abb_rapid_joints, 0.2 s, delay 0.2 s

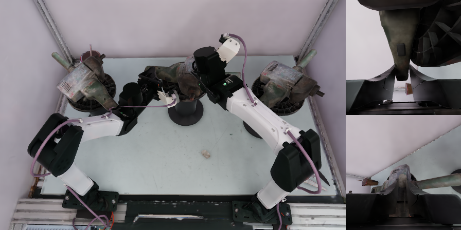R joints 36 92 85 -18 39 43, 423 -88 309, 94 -6 -34, -21 -87 -44, 24. L joints -32 92 44 43 -2 81, 431 99 238, 88 -46 -6, -13 -12 -98, 39. Camera -192 -49 967, 52 8 -85, 8 -100 -4
T_ROB_R: MoveAbsJ [35.8,92.2,85.2,-18.2,38.6,43.3], vmax, fine, tool0;
T_ROB_R: g_MoveTo 24.1;
T_ROB_L: MoveAbsJ [-31.8,92.0,44.4,43.4,-1.8,81.2], vmax, fine, tool0;
T_ROB_L: g_MoveTo 39.2;

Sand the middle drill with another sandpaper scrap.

T_ROB_R: MoveAbsJ [34.2,97.1,89.7,-19.9,36.3,44.3], vmax, fine, tool0;
T_ROB_R: g_MoveTo 0.0;
T_ROB_L: MoveAbsJ [-31.8,92.0,44.4,43.3,-1.8,81.0], vmax, fine, tool0;
T_ROB_L: g_MoveTo 0.0;
